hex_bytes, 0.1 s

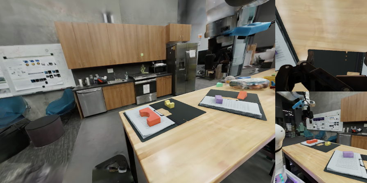R 352 94 419, 15 99 3, -90 15 -42, 84. Camera 369, -3 30 95, 100 10 0

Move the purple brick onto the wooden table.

7C177B8647EC8078673F8
